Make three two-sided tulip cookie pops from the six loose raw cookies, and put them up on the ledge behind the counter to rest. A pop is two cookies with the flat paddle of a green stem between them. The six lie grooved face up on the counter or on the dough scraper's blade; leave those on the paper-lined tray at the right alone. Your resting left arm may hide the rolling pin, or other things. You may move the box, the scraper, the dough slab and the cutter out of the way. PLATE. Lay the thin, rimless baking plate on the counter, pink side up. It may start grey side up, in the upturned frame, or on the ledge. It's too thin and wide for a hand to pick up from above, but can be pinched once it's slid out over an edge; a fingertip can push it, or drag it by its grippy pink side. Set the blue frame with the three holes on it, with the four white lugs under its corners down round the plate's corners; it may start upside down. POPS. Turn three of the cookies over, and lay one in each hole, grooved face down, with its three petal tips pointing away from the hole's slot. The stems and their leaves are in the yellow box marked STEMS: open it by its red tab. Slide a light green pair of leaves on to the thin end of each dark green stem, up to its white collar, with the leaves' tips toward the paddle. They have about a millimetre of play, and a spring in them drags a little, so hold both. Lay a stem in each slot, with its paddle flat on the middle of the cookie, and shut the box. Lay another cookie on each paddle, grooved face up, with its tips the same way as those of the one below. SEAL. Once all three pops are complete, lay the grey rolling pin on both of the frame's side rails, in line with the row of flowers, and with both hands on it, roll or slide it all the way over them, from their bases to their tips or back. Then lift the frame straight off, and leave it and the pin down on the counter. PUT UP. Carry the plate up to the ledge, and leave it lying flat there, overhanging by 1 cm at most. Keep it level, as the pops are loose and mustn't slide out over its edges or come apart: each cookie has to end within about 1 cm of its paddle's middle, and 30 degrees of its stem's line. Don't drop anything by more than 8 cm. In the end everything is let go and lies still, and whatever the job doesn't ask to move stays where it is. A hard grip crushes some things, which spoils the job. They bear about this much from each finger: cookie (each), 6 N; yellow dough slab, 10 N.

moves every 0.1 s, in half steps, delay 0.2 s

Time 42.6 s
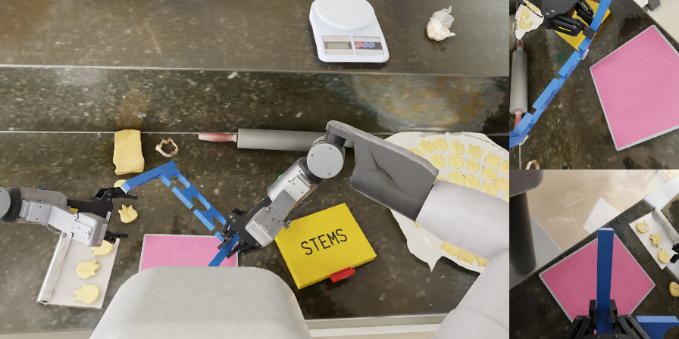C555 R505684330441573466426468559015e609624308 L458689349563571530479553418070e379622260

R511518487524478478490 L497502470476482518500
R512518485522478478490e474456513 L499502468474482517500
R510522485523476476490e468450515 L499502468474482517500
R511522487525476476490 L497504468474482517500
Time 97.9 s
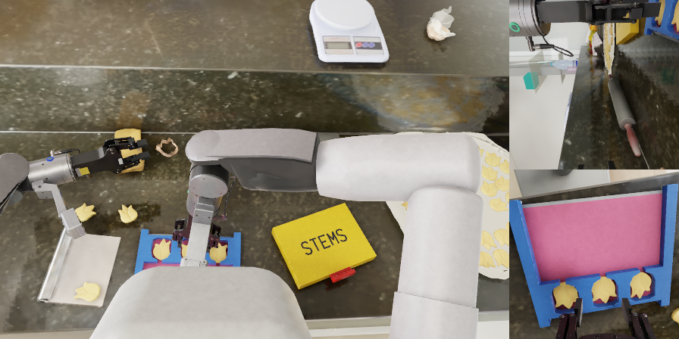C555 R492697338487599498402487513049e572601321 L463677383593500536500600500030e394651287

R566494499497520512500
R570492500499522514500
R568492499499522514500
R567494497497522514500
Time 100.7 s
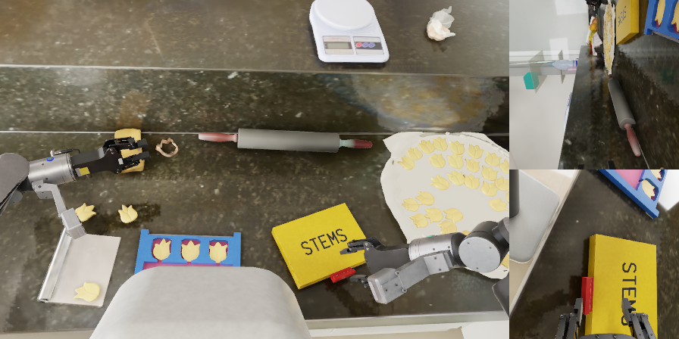C555 R569695330443580520463454580049e630637241 L463677383593500536500600500030e394651287

R517502496500504502500
R512500499
R506500501
Re502490500
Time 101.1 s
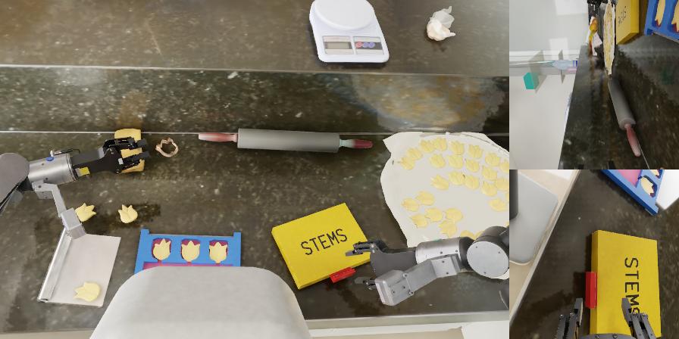C555 R571695329442579521466453581049e630635239 L463677383593500536500600500030e394651287

Re502490500
hold
hold
hold
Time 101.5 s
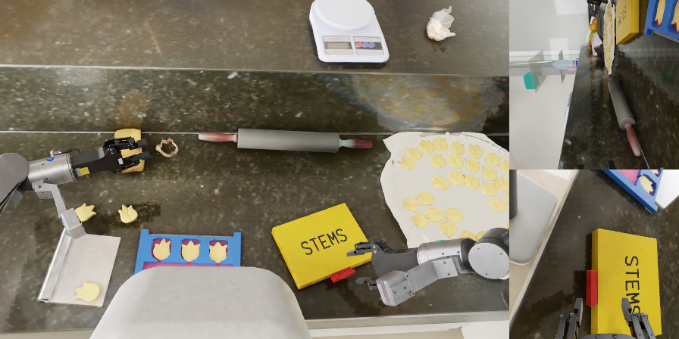C555 R572695329442579521466453582049e630634239 L463677383593500536500600500030e394651287

R487514505
R477530510
R469540509
R467542509
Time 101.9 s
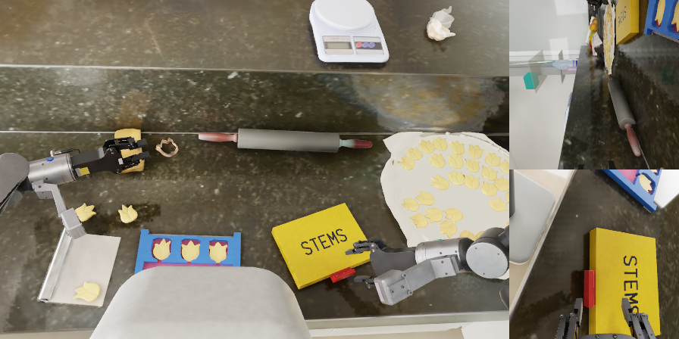C555 R571697331442578522466452581049e630634240 L463677383593500536500600500030e394651287

R477524506
R489506505498502500500
R497474510500504496500
R495448512503504492500
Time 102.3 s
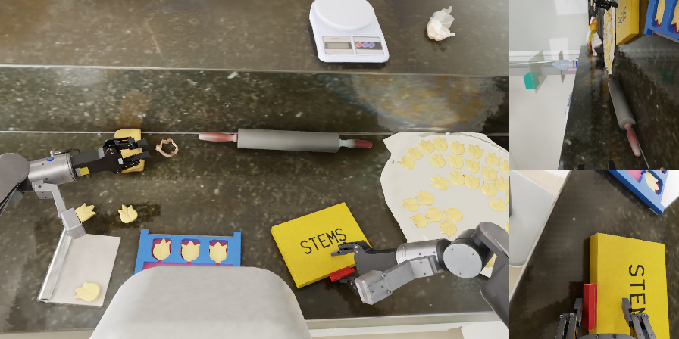C555 R566703332442579521466453582050e631633245 L463677383593500536500600500030e394651287

R489422523505504490500
R486412533505506488500
R481410544503504486500e506478555
R476412552501504486500e506470577
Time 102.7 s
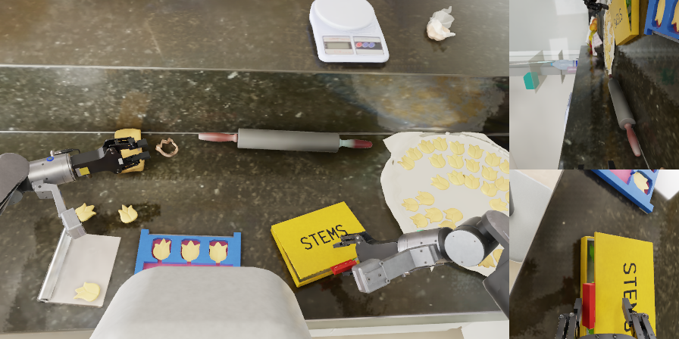C555 R565693334448582522467456584050e631632247 L463677383593500536500600500030e394651287

R474426558498504484500
R471434563496504483500
R469442567498502486500
R469452567497502488500
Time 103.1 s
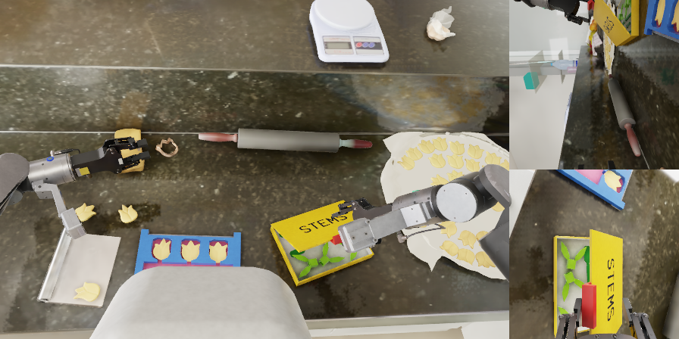C555 R561678344458588522466462586050e632628261 L463677383593500536500600500030e394651287

R476466552499502490500
R474474556499502490500
R473478563497502488500
R474482556497502490500
